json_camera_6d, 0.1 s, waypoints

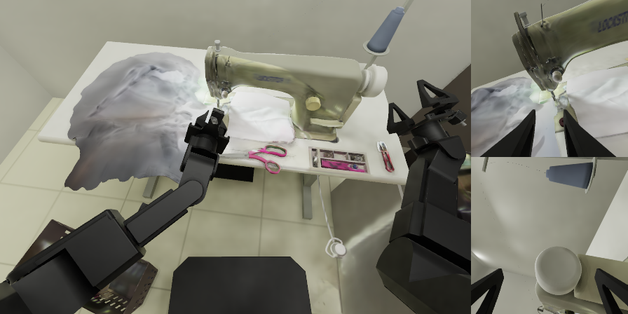R 451 -160 553, -25 -92 30, 2 30 95, 99. L -61 -109 570, 13 -79 60, 92 32 21, 31. Base. Camera 580, 0 -50 -87
{"right": {"position": [0.451, -0.160, 0.553], "rotation": [0.968, -0.243, 0.055, 0.022, 0.304, 0.953], "gripper": 0.099}, "left": {"position": [-0.061, -0.109, 0.570], "rotation": [0.360, -0.530, -0.768, 0.924, 0.317, 0.214], "gripper": 0.031}, "base": [0.000, 0.000, 0.000]}

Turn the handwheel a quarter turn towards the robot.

{"done": true}
